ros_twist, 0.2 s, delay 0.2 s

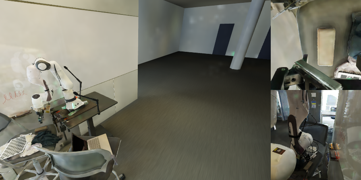R 348 -27 107, 7 -15 -99, 40 91 -11, 88. Camera 516 1583 1074, -68 -59 -43, -66 75 0

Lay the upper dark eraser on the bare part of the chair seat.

twist: {linear: {x: 0.000, y: 0.002, z: -0.002}, angular: {x: 0.00, y: 0.00, z: 0.00}}
gripper: {position: 0.088}
